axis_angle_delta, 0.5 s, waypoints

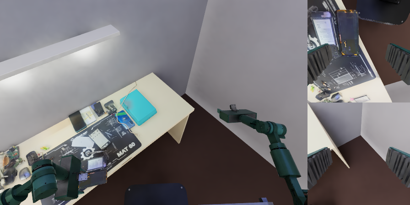R 551 -453 160, 74 1 -67, 3 -100 1, 80. L 185 348 150, 0 0 -100, -99 -17 0, 80. Base. Camera 60 1 922, 60 -1 -80, -3 -100 -1

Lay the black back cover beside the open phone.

done
